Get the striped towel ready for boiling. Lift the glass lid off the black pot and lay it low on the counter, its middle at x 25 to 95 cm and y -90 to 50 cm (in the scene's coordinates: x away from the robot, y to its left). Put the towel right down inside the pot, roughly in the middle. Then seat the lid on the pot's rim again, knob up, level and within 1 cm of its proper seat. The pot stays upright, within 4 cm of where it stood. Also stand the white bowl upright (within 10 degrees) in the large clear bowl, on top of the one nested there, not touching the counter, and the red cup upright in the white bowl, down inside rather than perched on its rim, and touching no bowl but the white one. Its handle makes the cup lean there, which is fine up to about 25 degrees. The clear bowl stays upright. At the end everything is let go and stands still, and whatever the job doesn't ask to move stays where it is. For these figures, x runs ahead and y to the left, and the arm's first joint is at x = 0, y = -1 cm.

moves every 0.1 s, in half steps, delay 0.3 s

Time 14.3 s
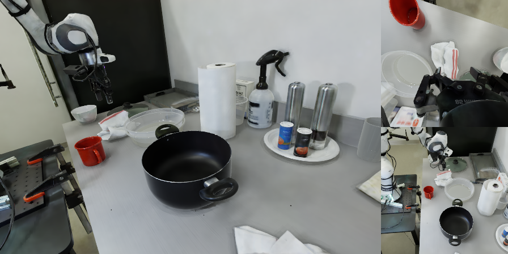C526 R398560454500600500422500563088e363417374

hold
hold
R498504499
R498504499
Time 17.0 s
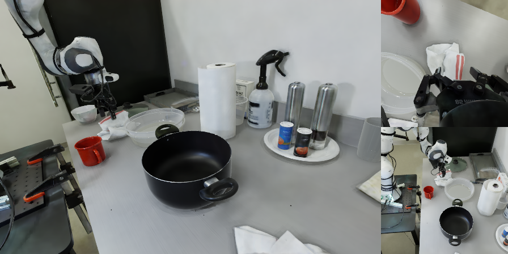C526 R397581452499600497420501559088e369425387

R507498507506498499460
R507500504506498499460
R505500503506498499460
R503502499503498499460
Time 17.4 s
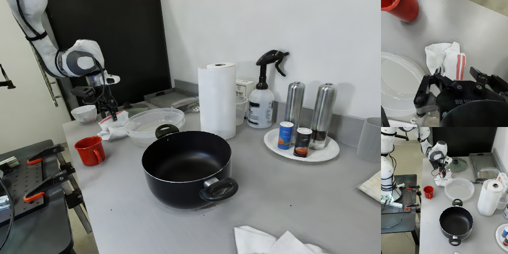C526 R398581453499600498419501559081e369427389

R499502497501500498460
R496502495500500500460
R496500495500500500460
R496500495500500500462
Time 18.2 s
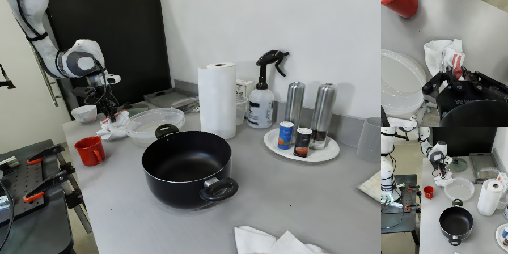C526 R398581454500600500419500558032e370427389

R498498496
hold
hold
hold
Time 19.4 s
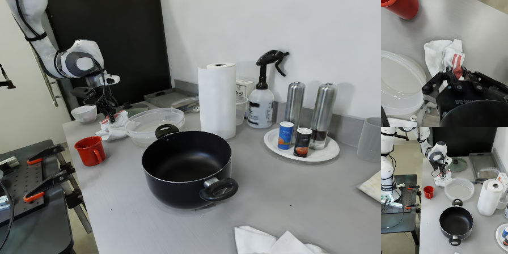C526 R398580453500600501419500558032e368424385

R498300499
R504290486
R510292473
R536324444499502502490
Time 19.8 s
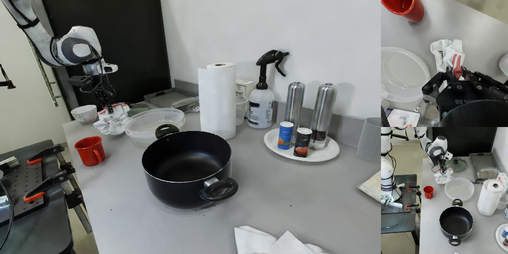C526 R399559455500600500419500559032e363417373

R563356420
R599404390499504502490
R619442370499506502490
R629474357500506500490
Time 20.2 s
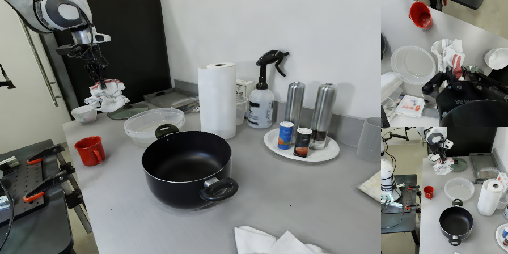C526 R402536450500600500419500558032e357411358

R632492354498506499490
R632498354
R631498358497504498490
R633496362499504497490
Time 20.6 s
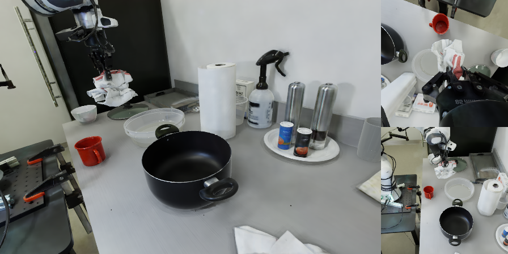C526 R421530430499600501421499561032e356409346

R638494363499506497490
R642490363500506496490
R648486365499504494490
R656484367497504493490
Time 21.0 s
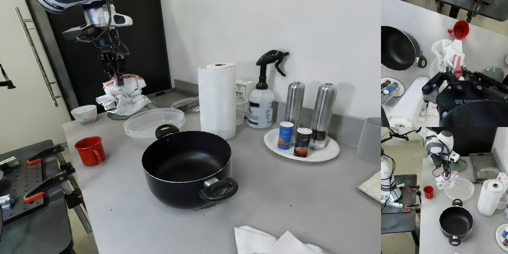C526 R441532405497600501423497564032e357409342

R661484368496504495490
R663494367495504497490
R663502367494504498490
R651518383494504501490
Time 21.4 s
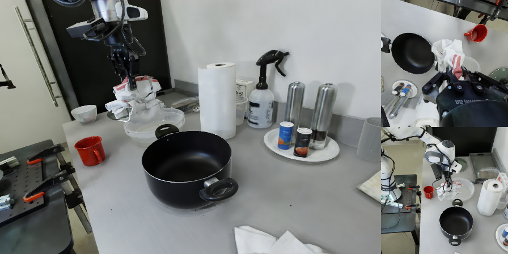C526 R456530386499600502424498565032e361410341

R639530394494502501490
R611538426494502501490
R588542452
R564530477
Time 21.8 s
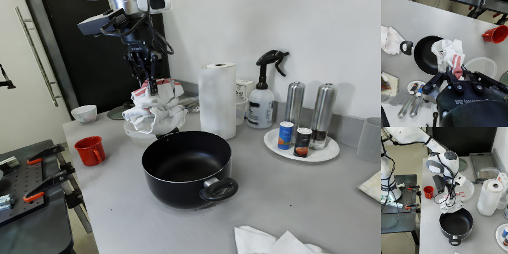C526 R475531366501600502426499567032e369412345

R549514494
R540502500
R538494500
R535490501
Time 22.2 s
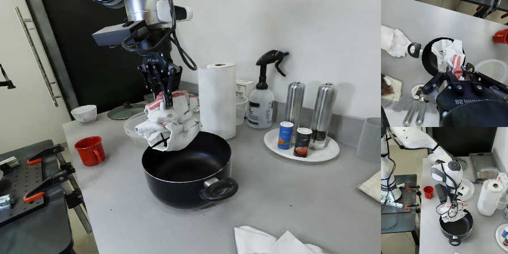C526 R481538359498600500426499567032e377414350

R534492503
R529494499
R520500499
R511504498
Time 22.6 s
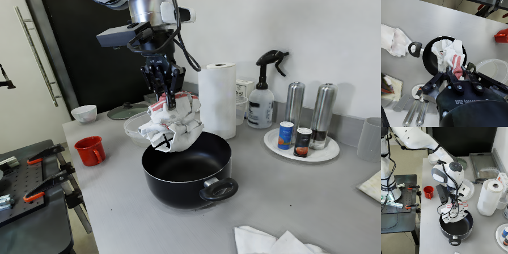C526 R483537360500600500426499567032e379415351

R503504499
hold
R496498502
R496496502
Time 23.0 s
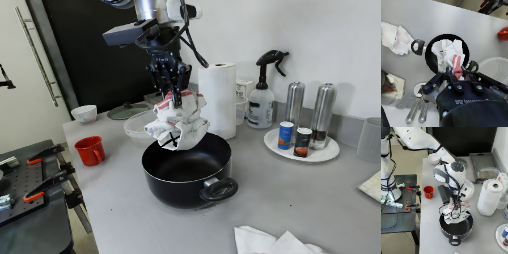C526 R486537359500600500426500567032e380416352

R496496502
R494496501
R494496501
R494496501
R494496501
R494496501
R494514501
R494534501
R494572501
R498606499
R500638496
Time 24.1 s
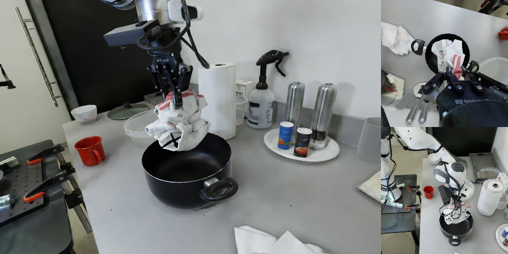C526 R486538360500600500426500567032e382417353

R504654493
R505646492
R508632491
R510610492
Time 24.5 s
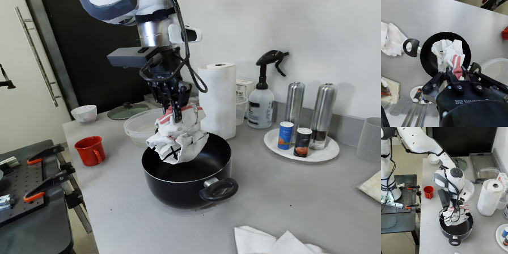C526 R485552361500600502426498567032e387420356

R512596493
R513580494
R515570495
R515550495498498499540
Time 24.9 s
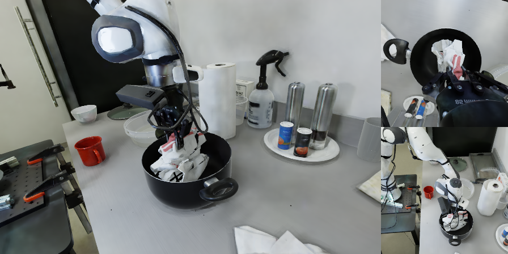C526 R484569360499600501426499568032e396427360

R515534495498498499540
R515520495497500498540
R514514497498500496532
R511512498498500496523
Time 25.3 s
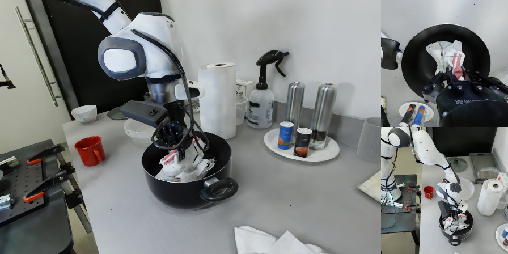C526 R484576360499600501426498567039e400431362

R508512498498500499514
R504512498
R504508498
R503504499
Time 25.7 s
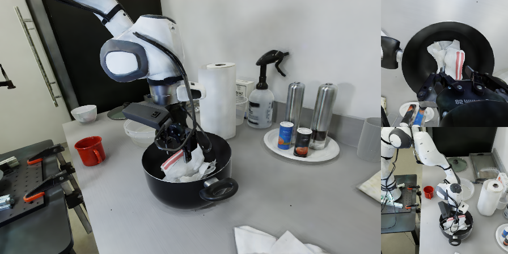C526 R485577360500600500426500567072e401432362

hold
hold
hold
R498496499
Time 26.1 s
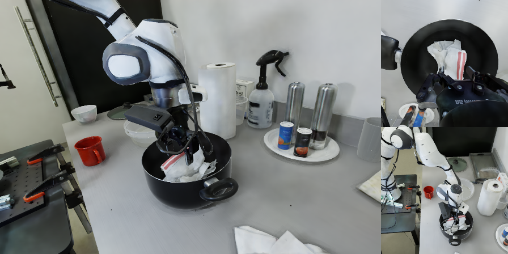C526 R486578360500600500426500567071e402433363

R497498501
R497498501
R497498501
R497498501
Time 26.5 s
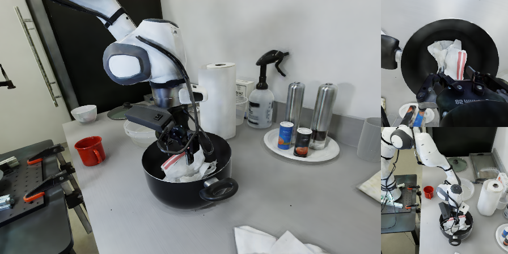C526 R486578360500600500426500567071e402433363

R497498501
R497476501
R497456501
R492418505
R486386510
R466388531
R448404552
R419436586497504505500
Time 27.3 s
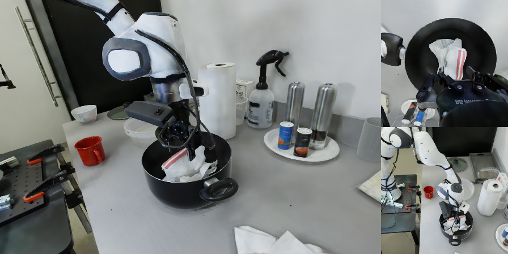C526 R488572361501600501425500566071e398430362

R400462612495504504500
R386482634495506504500
R380488646495506504500
R382492650494508501500
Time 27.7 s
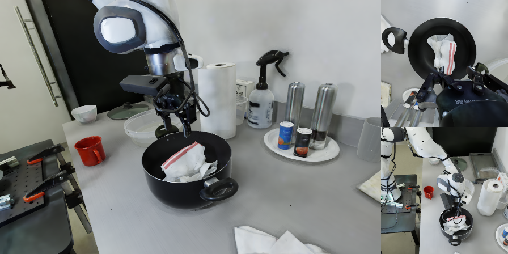C526 R481560375501600502425499566071e389423362

R387492651496508500500
R390494650497508498500
R393496648497508498500
R396498647495508497500
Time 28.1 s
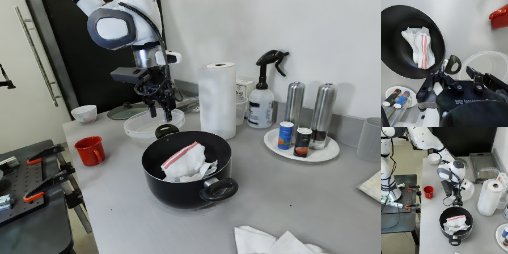C526 R467559398499600501425498567071e382420366

R399500647495508497500
R402502649495508497505
R408504650495508497505
R416508653495510497505
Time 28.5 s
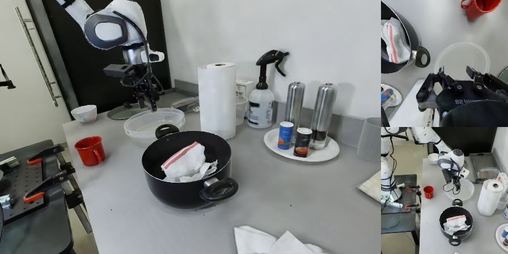C526 R448559426498600502426497568072e376420372

R420514655493510496500
R421520656492510497500
R420522658491508496500
R420522658489508498500
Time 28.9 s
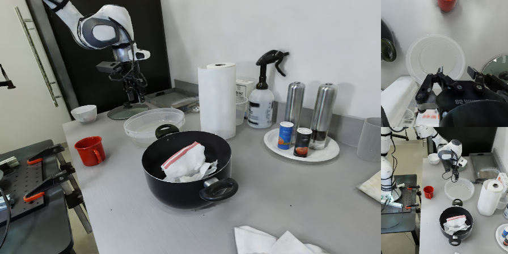C526 R435559448499600504428496569077e372421378

R421522661489508498500
R422522662489508498500
R424524663491508496500
R424524663491508496500
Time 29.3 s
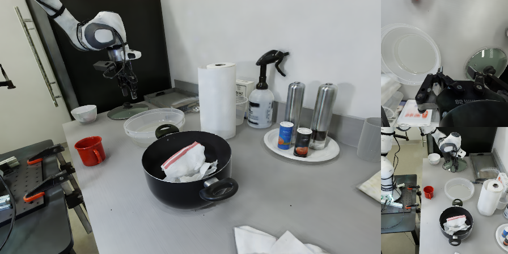C526 R420560472498600504429496570077e369427388

R425526666489508495500
R432526654489508495500
R442526643490508494500
R460526610491506492500
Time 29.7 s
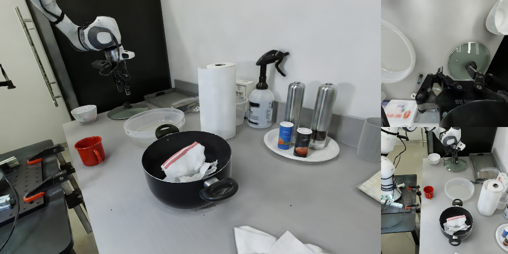C526 R405560497497600504430495571077e366435400

R475524584491506492500
R493520548491506492500
R505516525491506492500
R510512506493506493500
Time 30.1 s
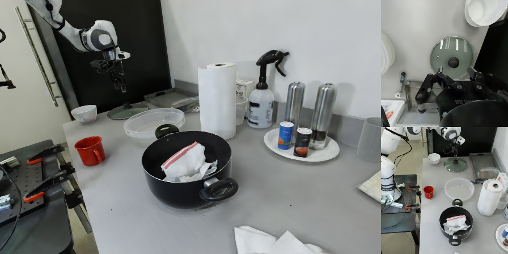C526 R394562517497600503430495571077e363446409

R510510499492506495500
R509508494492506495500
R510508492492506495500
R509508494493504493500
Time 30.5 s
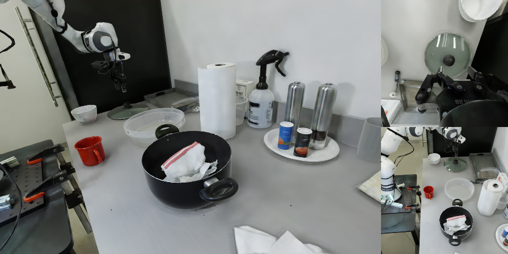C526 R394563520497600504430495572077e363450412

R507506497496504495500
R504504498
hold
hold
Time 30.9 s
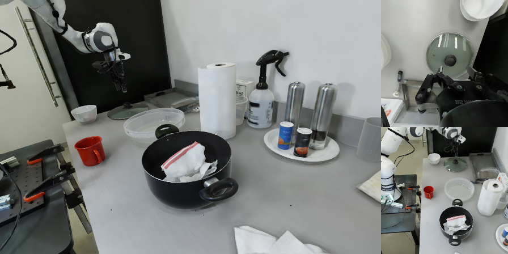C526 R395564519500600500432500573077e363452412

hold
hold
hold
hold
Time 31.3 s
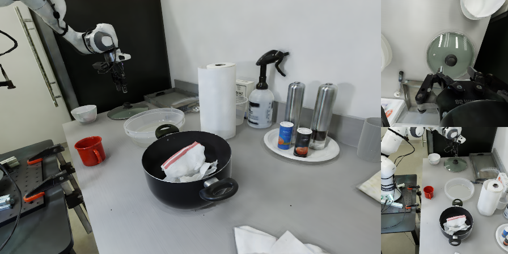C526 R396564519500600500432500574077e363452413

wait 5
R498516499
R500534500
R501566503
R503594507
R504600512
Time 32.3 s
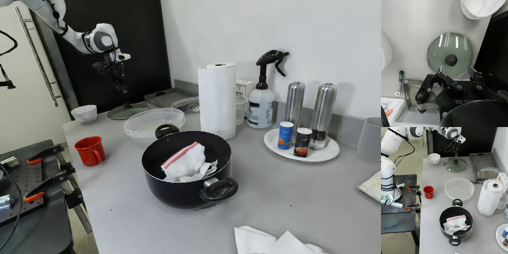C526 R395565519500600500432500574077e363453413

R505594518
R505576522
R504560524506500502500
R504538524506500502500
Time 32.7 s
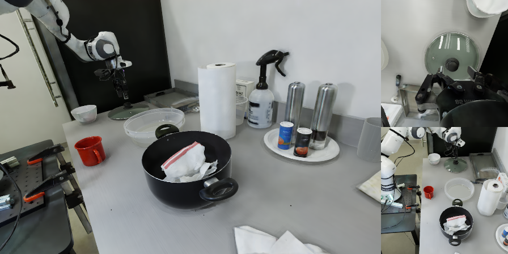C526 R395577517501600497432503573077e363457415

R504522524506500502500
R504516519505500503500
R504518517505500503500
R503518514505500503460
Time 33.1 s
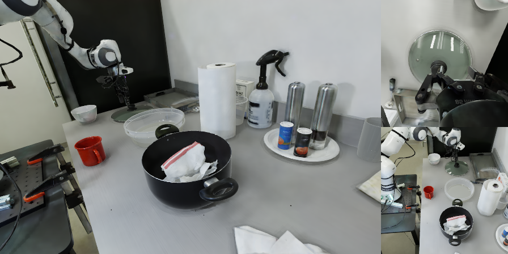C526 R396582517501600497432503573077e363462417

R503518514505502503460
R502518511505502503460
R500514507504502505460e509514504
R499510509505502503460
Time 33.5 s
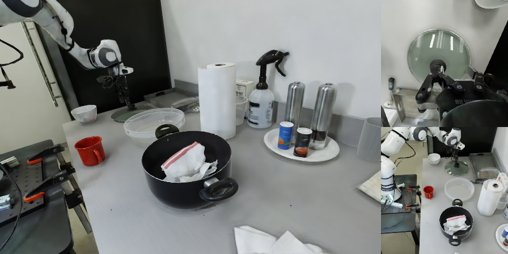C526 R396582519502600498432503573065e363463417

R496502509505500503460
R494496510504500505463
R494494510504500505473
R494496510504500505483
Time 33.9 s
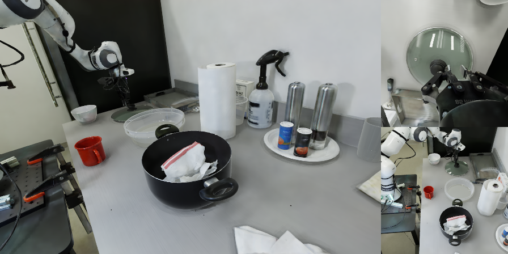C526 R397585518502600498432503573026e364464418

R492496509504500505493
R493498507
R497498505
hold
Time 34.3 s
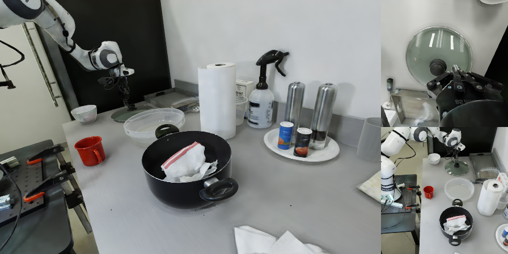C526 R396584519501600499432502573000e364464418

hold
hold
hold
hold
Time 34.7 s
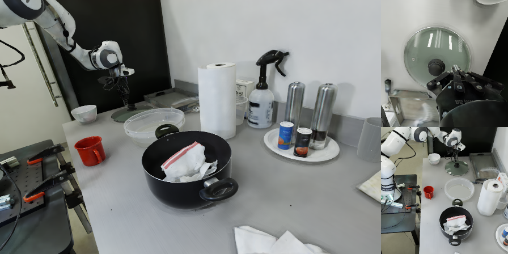C526 R396584520500600500433500574000e364464418

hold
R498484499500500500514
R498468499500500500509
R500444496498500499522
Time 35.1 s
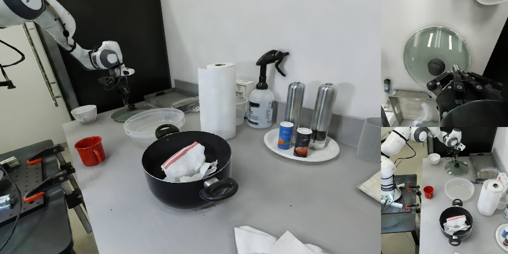C526 R396584520500600500432500573000e364464418

R504422491498500499513
R517424470497500501534
R528434449494500501525
R539456428493500500540
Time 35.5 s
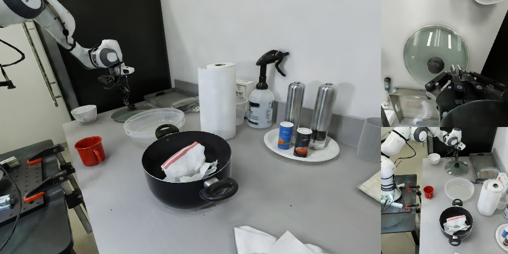C526 R396580522500600502432498573020e365462417

R545472415493500500538
R540482416493500500540
R534486424494500498534
R520488444497502498525
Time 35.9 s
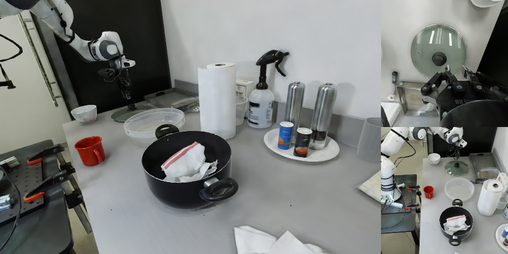C526 R402573518499600502432498573048e366457414

R508488458497500498516
R501488469497500498507
R497488475
R498490477
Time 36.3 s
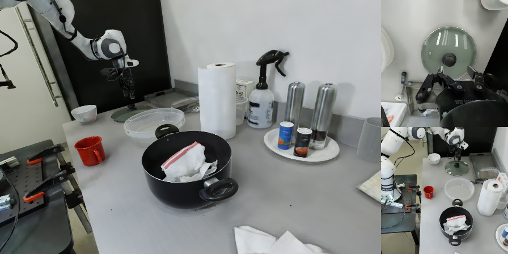C526 R406572512499600501432499573082e368453412

R498490477
R499490480
R500492486
R501496491
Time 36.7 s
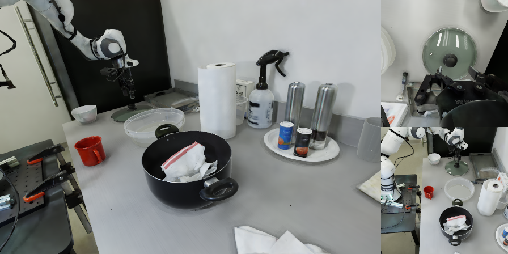C526 R406572511499600500432499573082e368451411

hold
hold
R503504502
R502502504
